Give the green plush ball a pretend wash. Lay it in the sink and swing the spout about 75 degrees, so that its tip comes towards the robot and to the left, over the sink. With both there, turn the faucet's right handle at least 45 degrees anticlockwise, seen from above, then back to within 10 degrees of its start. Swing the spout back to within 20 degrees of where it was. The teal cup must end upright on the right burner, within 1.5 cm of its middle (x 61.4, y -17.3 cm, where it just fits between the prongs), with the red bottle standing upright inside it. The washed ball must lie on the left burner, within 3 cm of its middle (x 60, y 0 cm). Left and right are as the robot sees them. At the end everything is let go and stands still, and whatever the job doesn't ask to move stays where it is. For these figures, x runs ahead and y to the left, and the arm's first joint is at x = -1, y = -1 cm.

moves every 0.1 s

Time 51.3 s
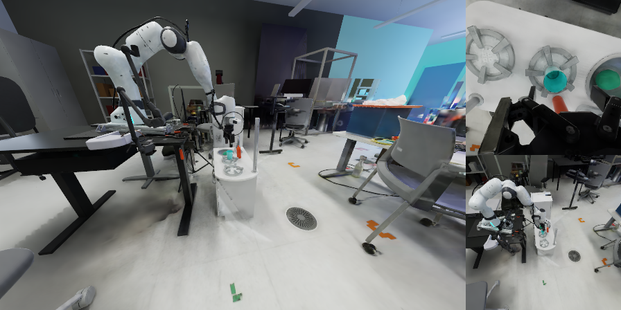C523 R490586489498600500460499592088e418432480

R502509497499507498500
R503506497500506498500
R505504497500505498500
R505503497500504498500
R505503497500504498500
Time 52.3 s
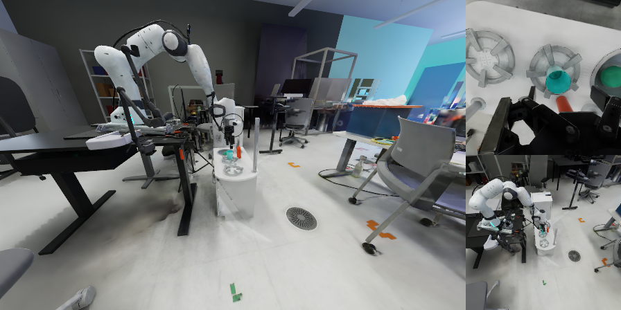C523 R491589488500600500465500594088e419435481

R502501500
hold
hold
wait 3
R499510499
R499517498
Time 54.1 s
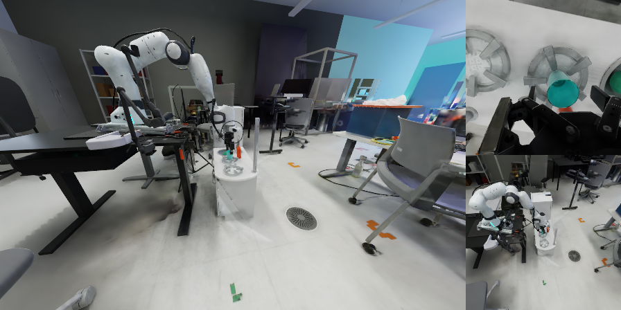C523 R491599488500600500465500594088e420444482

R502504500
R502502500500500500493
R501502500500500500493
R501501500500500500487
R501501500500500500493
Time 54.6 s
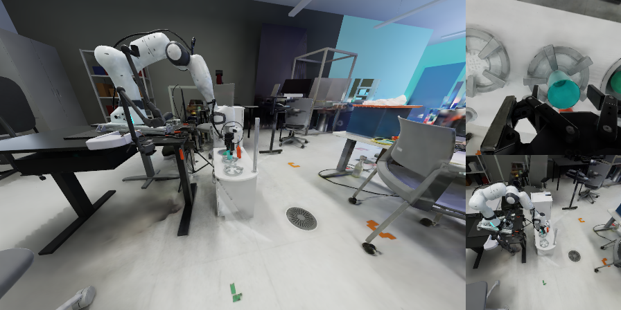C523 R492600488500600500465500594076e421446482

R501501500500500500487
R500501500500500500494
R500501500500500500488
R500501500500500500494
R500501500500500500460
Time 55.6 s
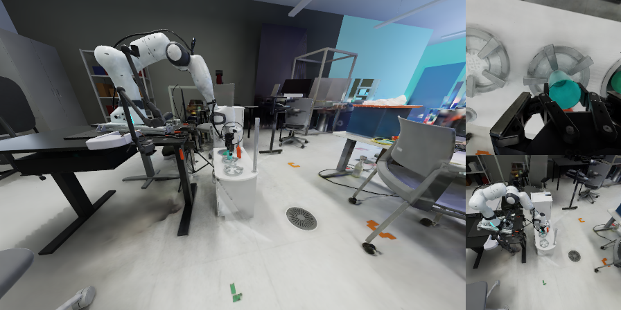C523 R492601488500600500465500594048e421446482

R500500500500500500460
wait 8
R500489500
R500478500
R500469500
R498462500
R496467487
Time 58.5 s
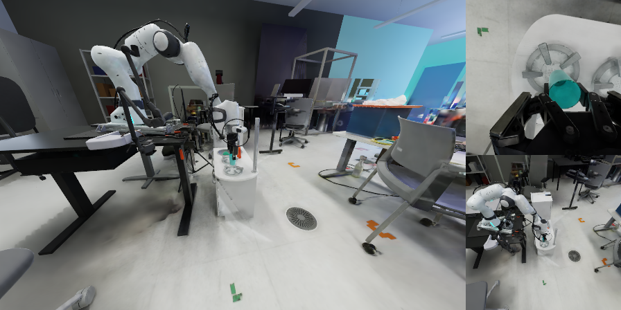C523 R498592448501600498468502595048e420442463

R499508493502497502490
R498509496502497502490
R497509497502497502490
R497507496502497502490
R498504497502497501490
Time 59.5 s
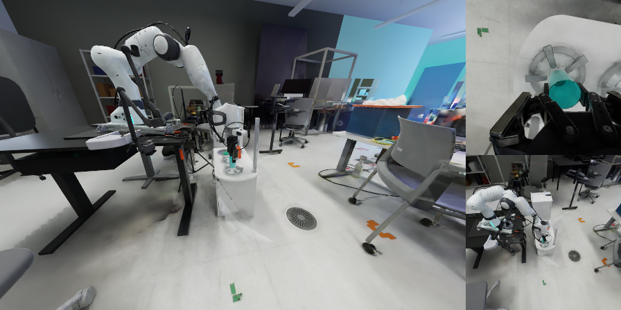C523 R498595446501600498467502594048e420445461

R501502500502498501490
R502503499
R503503499
R502503500
R501502501
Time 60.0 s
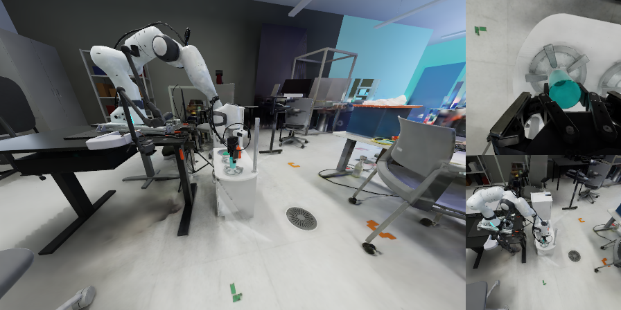C523 R498596445501600500466500594048e420446459

hold
hold
hold
hold
hold
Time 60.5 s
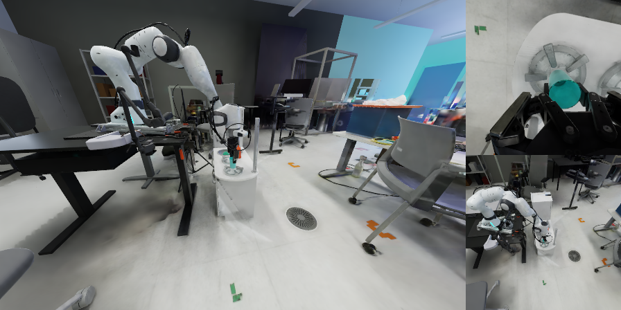C523 R498596446500600500465500594048e420447459

hold
R500502501
R500503502
R501505502
R501506501
R501508500
R501508500
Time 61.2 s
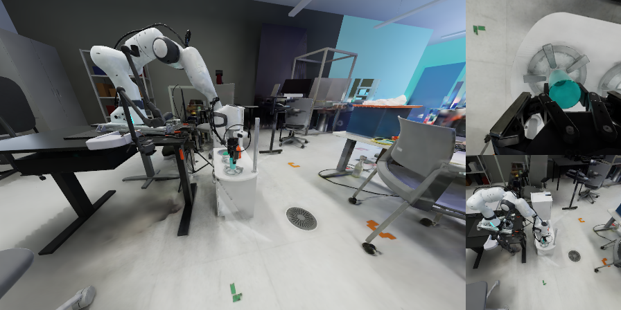C523 R498598446500600500465500594048e420448459

R500509500
R501509500
R501506500
R502504499
R502502499
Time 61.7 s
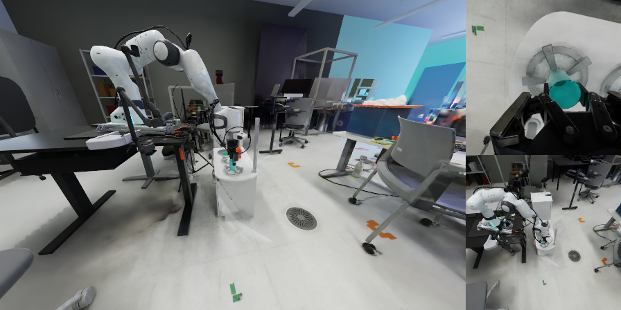C523 R498601446500600500465500594048e420450459

R502500499
hold
hold
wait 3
R500500500500500500540
R500500500500500500540
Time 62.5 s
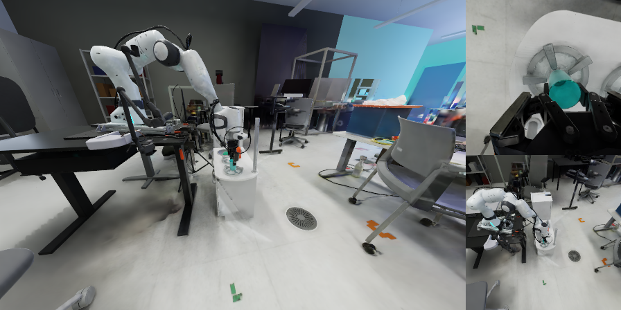C523 R499601446500600500465500594051e420451459

R500500500500500500540
R500500500500500500533
R500500500500500500524
R500500500500500500515
R500500500500500500506
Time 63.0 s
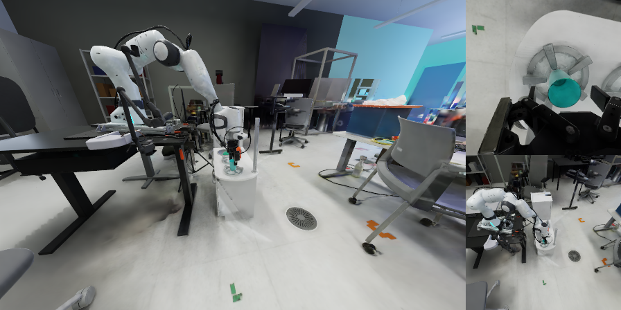C523 R499601446500600500465500594088e420450459

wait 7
R500489500
R500478500500499500500
R499457501500497500500
R498437502500496501500
R497432521500493502482
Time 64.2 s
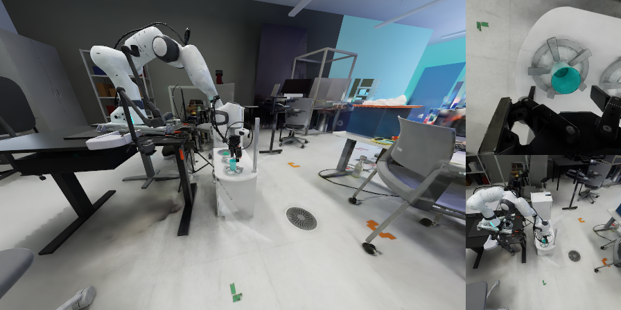C523 R502592446502600499464501593087e420445460

R497434539501491502482
R496453552501490503485
R494472556500490503495
R494487554499491502500
R493495537499494502500
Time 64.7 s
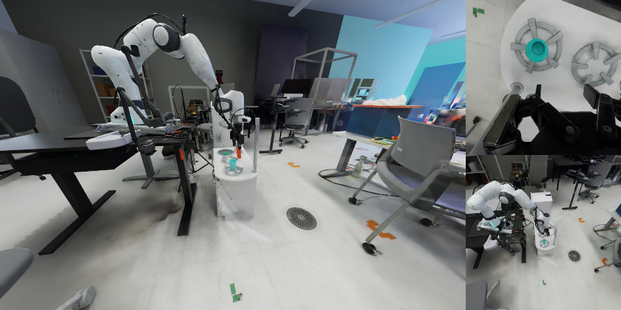C523 R505579464501600501454500589071e419434466

R495496534499495502500
R499496533499496501500
R503495539499495501500
R503495532499496501500
R505496535499496501500
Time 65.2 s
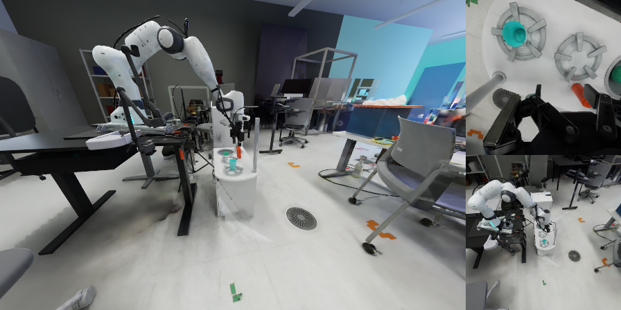C523 R506579476501600500449500586071e419434472

R507498537499495501500
R509499542499495501500
R507501533499496501500
R507503533499496501500
R507505530499495501500
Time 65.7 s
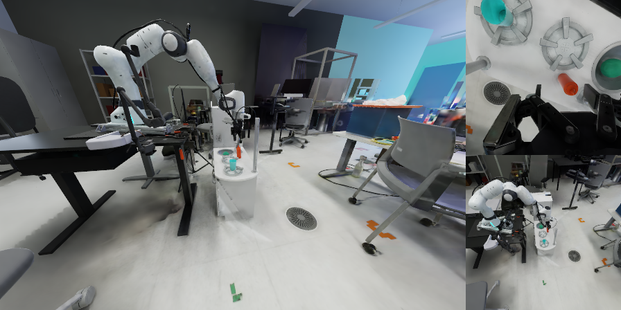C523 R508578490500600500443500582071e419436479

R508506528500495500500
R507506526500496500500
R506506522500496500500
R504504514
R502505511499497501500
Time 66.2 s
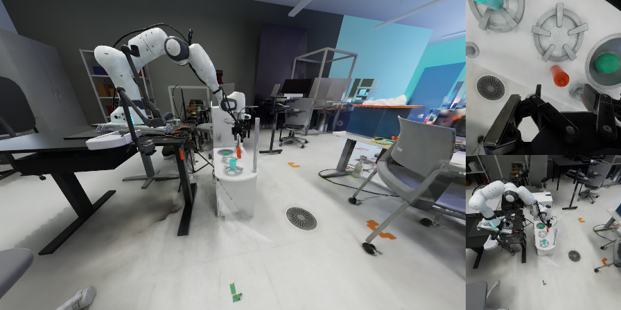C523 R510579498501600501440500580071e420439482

R500506510499496501500
R499507510499495501500
R498508511499495501500
R498507509500495501500
R499504507500496500500
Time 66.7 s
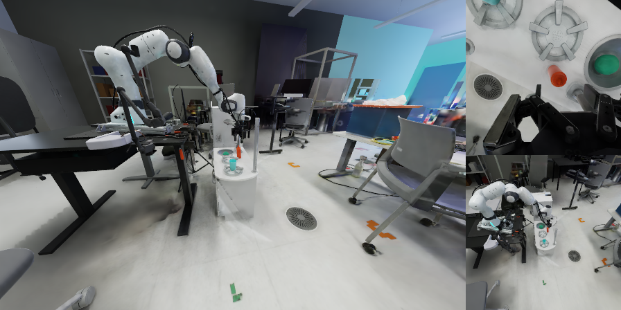C523 R509582500500600500437500578071e420442483

R500502505500497500500
R501501504
R501501504
R501501504
R500501504
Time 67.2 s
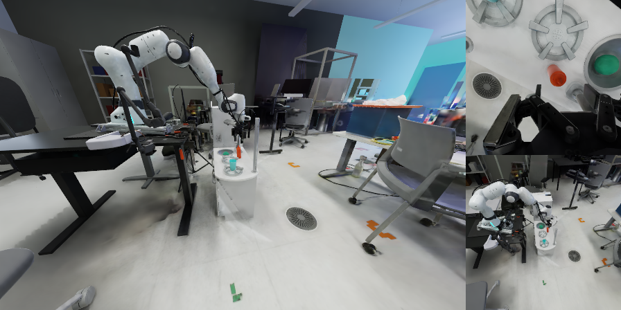C523 R510582501500600500436500577071e420442483

R502503503
R504504501
R503504500
R502503499
R501501499
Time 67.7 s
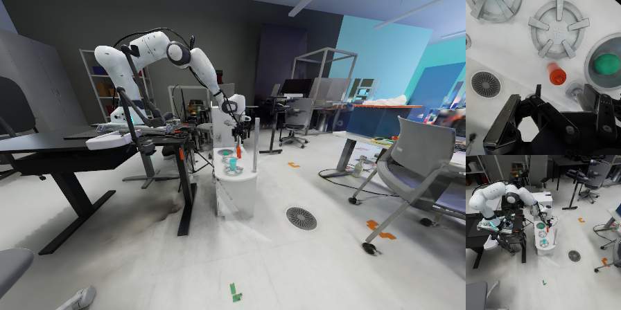C523 R511583502500600500435500576071e420444484

hold
hold
hold
hold
hold
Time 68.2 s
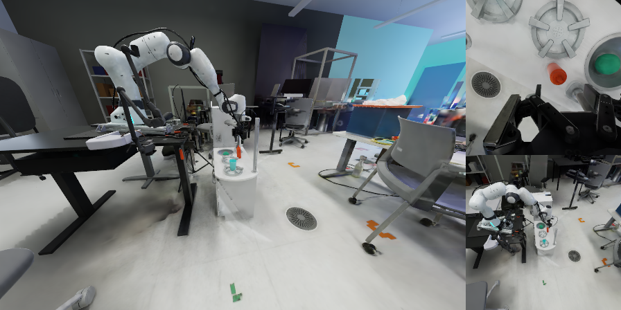C523 R511583502500600500435500576071e420444484

hold
hold
hold
hold
hold
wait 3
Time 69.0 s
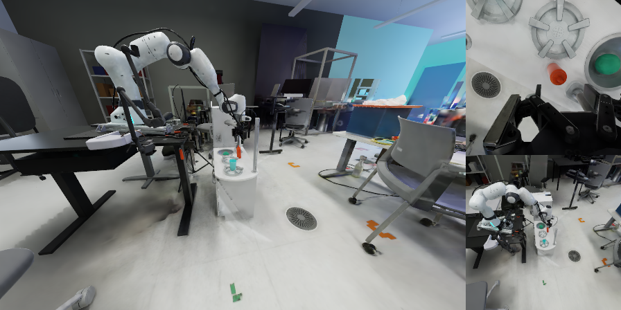C523 R511583502500600500435500576071e420445484

hold
R499511499
R498521499
R498521499
R501524500
R504523500
R506521501
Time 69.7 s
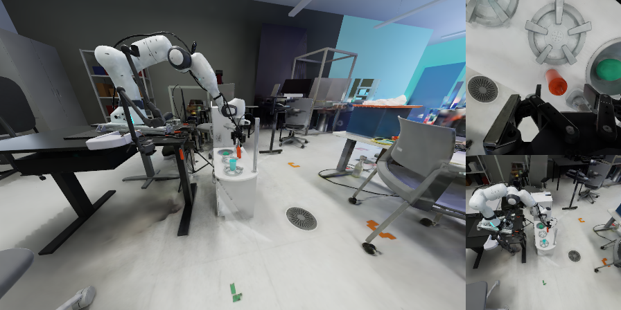C523 R508590501498600500435499576071e421449484

R507519501
R507516501
R507511501
R507510501
R507509501
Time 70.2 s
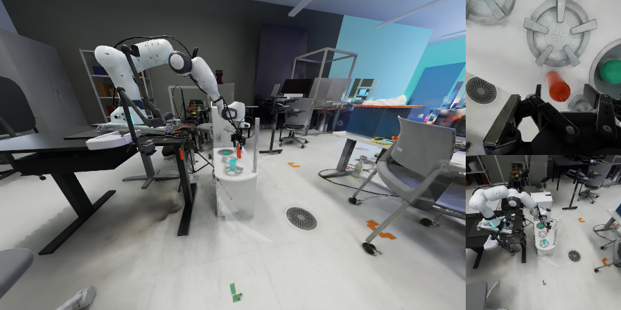C523 R508595501498600500435499576071e421454484

R507510501
R506509501
R506507501
R505505501
R505504501500500498494
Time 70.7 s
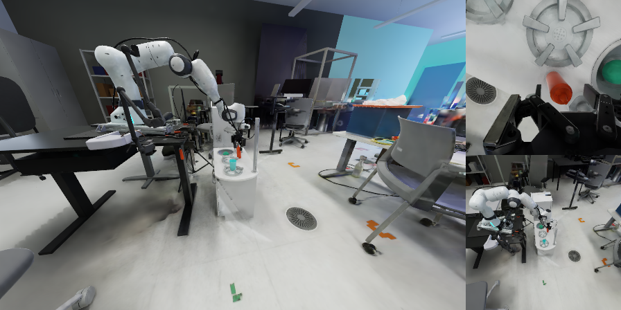C523 R509597501498600500435499576070e421457484

R505503501500500498494
R505503501500500498489
R504503500500500498494
R503502500500500499489
R502502500500500499494
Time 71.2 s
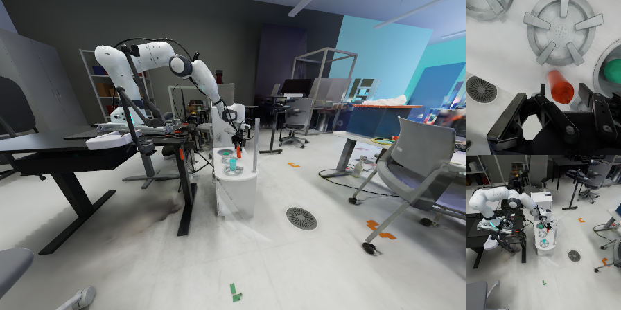C523 R510598502499600500435500576055e421458484

R501501500500500499489
R501501500500500500494
R500500500500500500460
R500500500500500500460
R499500500500500500460
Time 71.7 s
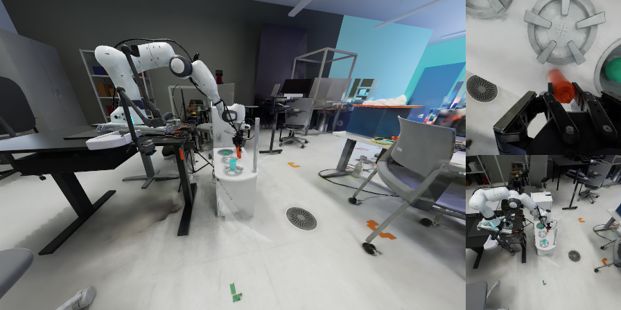C523 R510598502500600500435500576035e420458484

R499500500500500500465
R499500500500500500466
R499500500500500500466
R499500500500500500467
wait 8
R499488500
R499476500
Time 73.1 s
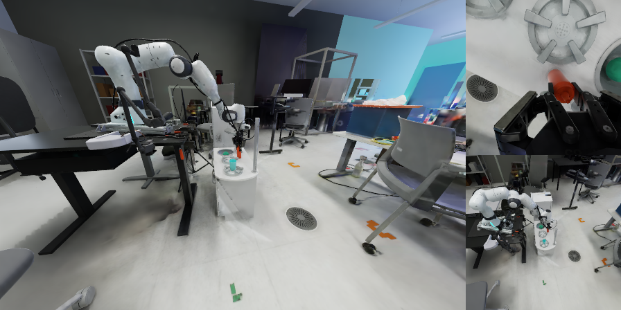C523 R511598502501600500435501576034e420457484

R498454499
R497433499
R492424485
R484423471
R476444457500500504490
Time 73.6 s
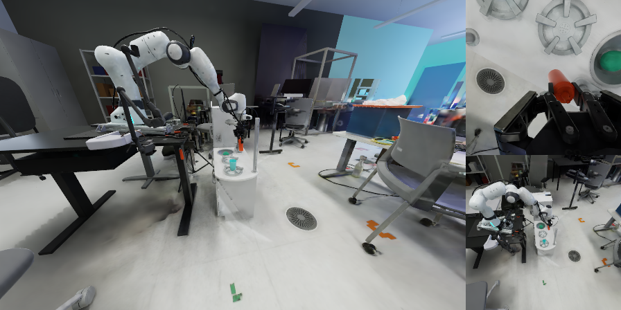C523 R513579499503600500435503576033e420442483

R471465449500500504490
R470482448501500504490
R475491461501500503490
R479494465
R482492466
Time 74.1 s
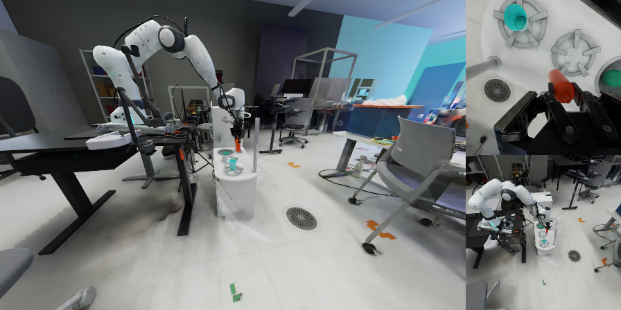C523 R507575481500600499436501577033e418432474

R483491462
R486489468
R486489465
R485489463
R484489459
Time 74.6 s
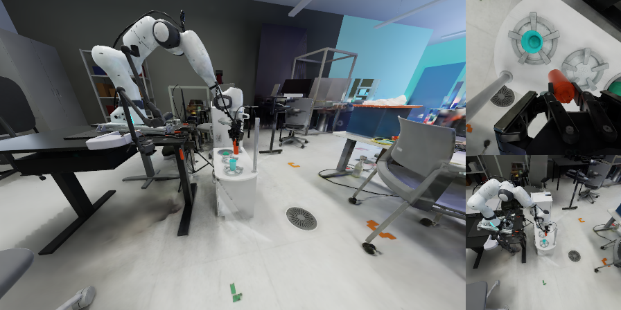C523 R503575468500600499436501577033e418430468

R487489466
R487490466
R488491469
R489492472
R490492475
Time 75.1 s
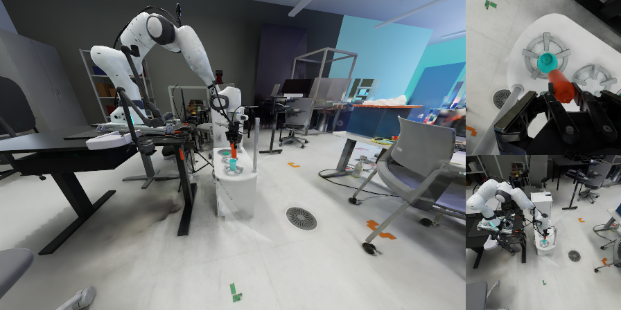C523 R499575453500600499436500577033e417428461

R492492480
R492494486
R493496490
R493497493
R494498494
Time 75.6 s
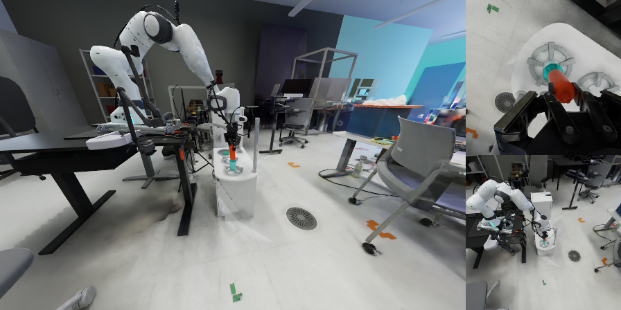C523 R497576448500600499436500577033e416428458

R495499495
R497498496
R498497497
R500496498
R500496498
R501496498
R501497498
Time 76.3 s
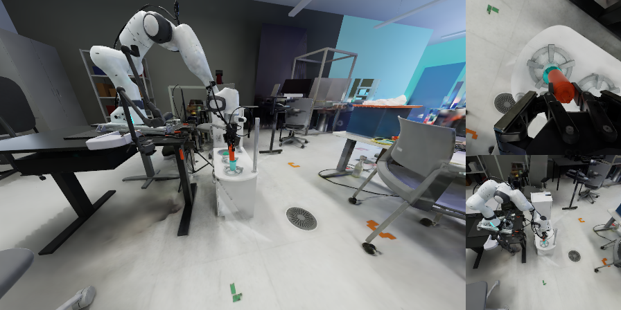C523 R496577447500600500436500577033e416428458

R503498499
R504500500
R505500501
R505500502
R505500502
R504500501
R504500501
R504501501
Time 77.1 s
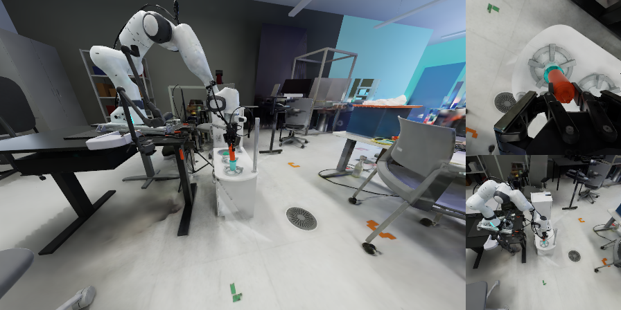C523 R497576447500600500436500577033e416428457

R502501500
R501502500
R500503500
R499503500
R499502500
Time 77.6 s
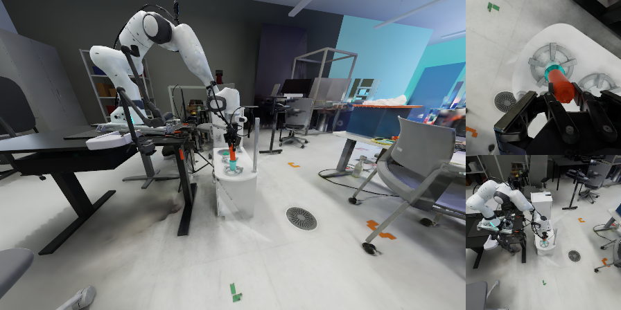C523 R497577447500600500436500576033e416429457

hold
hold
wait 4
R500501500
R500503500
R500505500
